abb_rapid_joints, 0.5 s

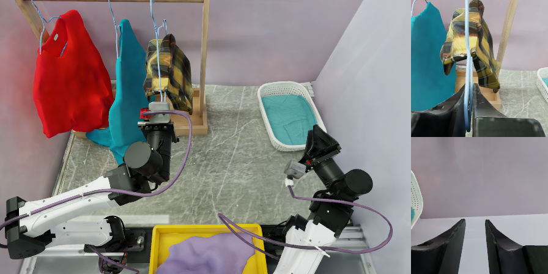R joints -36 23 37 -5 -62 -81, 223 -305 374, 90 43 8, -7 -4 100, 29. L joints -68 61 61 18 -67 15, 250 112 428, 99 0 12, -1 -100 4, 4. Camera -173 29 974, 53 -4 -85, -2 -100 4
T_ROB_R: MoveAbsJ [-36.3,22.5,36.7,-5.4,-61.5,-81.4], vmax, fine, tool0;
T_ROB_R: g_MoveTo 29.3;
T_ROB_L: MoveAbsJ [-68.0,60.8,60.9,17.9,-66.7,14.6], vmax, fine, tool0;
T_ROB_L: g_MoveTo 3.8;

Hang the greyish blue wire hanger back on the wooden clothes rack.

T_ROB_R: g_MoveTo 29.7;
T_ROB_L: MoveAbsJ [-68.0,61.0,60.1,17.1,-66.1,15.5], vmax, fine, tool0;
T_ROB_L: g_MoveTo 0.0;
